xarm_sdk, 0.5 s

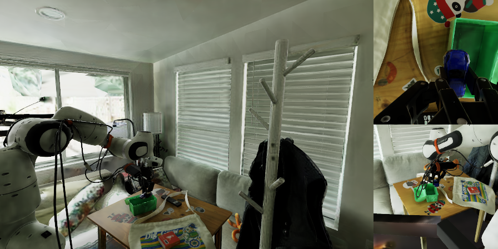R 503 120 104, 1 3 -100, 6 100 3, 31. Camera -34 -735 609, 70 71 -13, 71 -70 0
arm.set_servo_cartesian([503.0, 120.1, 104.3, 178.5, 0.3, 176.8])
arm.set_gripper_position(304)

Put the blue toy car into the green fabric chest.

arm.set_servo_cartesian([506.4, 146.2, 101.1, 179.7, -0.1, 172.5])
arm.set_gripper_position(0)
